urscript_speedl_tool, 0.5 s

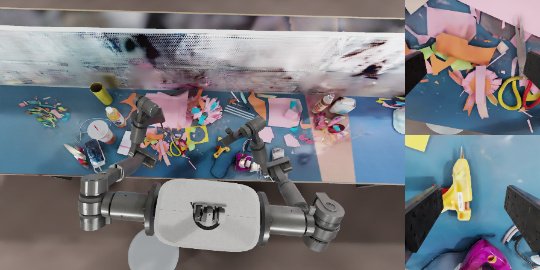R 160 1193 382, -12 97 20, 85 0 52, 57. L -277 1187 446, 1 100 -4, 97 0 26, 94. Camera 1297, 1 95 32, 100 -1 0

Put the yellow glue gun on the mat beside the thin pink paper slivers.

speedl(in_tool([0.017, -0.030, 0.023, 0.02, -0.01, -0.09]), a=5) # right
rq_move(102) # right
speedl(in_tool([0.000, 0.000, 0.000, 0.00, 0.00, 0.00]), a=5) # left
rq_move(0) # left
